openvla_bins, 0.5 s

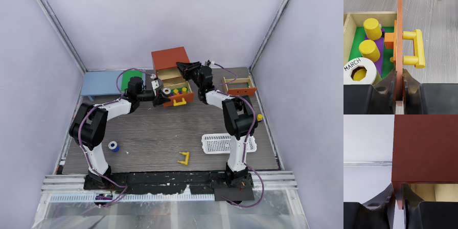R 40 -263 950, -47 -76 45, 1 51 86, 8. L -17 -84 951, 95 -9 29, 23 84 -50, 8. Camera 929, -1 -51 -86

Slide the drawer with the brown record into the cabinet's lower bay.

128 128 128 128 128 128 0 125 118 134 128 128 128 0
